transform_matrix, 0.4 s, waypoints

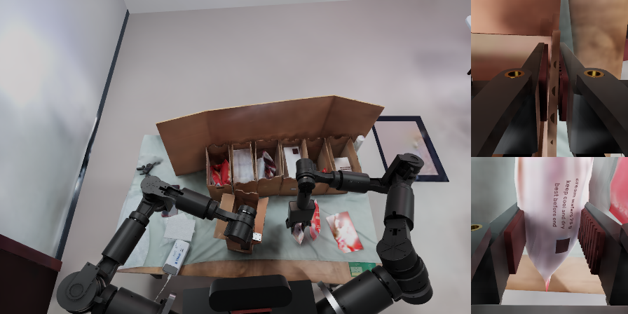R 293 -247 87, -11 -5 -99, 0 -100 5, 34. L 235 -19 115, 0 1 -100, -98 19 0, 5. Camera -102 14 1300, 55 -1 -84, -6 -100 -3
right matrix: 0.994 0.003 -0.109 0.293 -0.003 -0.999 -0.046 -0.247 -0.109 0.046 -0.993 0.087; gripper: 0.034
left matrix: -0.186 -0.983 0.002 0.235 -0.983 0.186 0.008 -0.019 -0.008 0.000 -1.000 0.115; gripper: 0.005

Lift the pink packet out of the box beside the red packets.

right matrix: 0.994 0.003 -0.107 0.293 -0.002 -0.999 -0.045 -0.247 -0.107 0.045 -0.993 0.085; gripper: 0.030
left matrix: -0.195 -0.981 0.000 0.235 -0.981 0.195 0.004 -0.021 -0.004 0.001 -1.000 0.117; gripper: 0.000
